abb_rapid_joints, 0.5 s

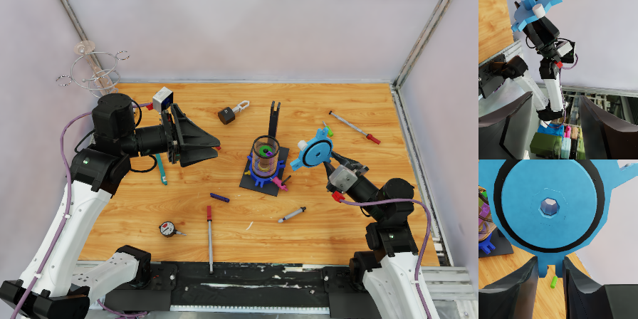R joints 4 26 20 8 -36 -44, 254 -203 251, 76 65 1, 46 -55 70, 24. L joints -18 58 70 -31 51 -69, 196 82 401, 32 -93 -19, -2 -21 98, 43. Camera -163 7 962, 50 3 -86, 2 -100 -2
T_ROB_R: MoveAbsJ [4.5,26.0,19.5,7.8,-36.1,-44.2], vmax, fine, tool0;
T_ROB_R: g_MoveTo 24.0;
T_ROB_L: MoveAbsJ [-17.8,58.3,70.3,-30.5,51.4,-69.2], vmax, fine, tool0;
T_ROB_L: g_MoveTo 43.4;

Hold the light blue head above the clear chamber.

T_ROB_R: MoveAbsJ [20.0,39.7,14.6,52.3,-30.4,-44.2], vmax, fine, tool0;
T_ROB_R: g_MoveTo 0.0;
T_ROB_L: g_MoveTo 43.6;
